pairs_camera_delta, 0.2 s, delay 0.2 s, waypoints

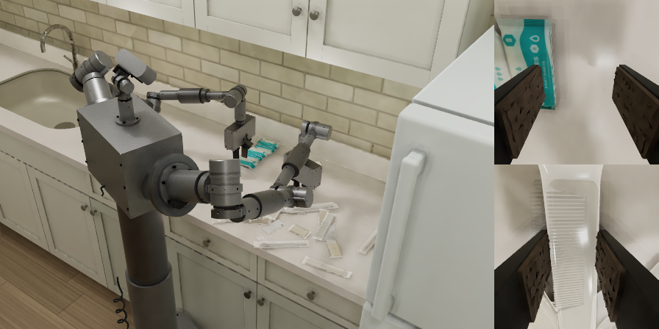R 199 117 2057, -1 83 56, 68 42 -60, 28. L -27 -27 2189, 0 82 57, -57 47 -68, 47. Camera 1275, 0 -83 -56

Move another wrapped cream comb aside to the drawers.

R: position x=-2 y=-23 z=-15 rotation rx=+0.3 ry=-0.1 rz=+0.1 grip=-4 | L: position x=-3 y=+4 z=+2 rotation rx=-0.1 ry=+0.0 rz=+0.2 grip=-1
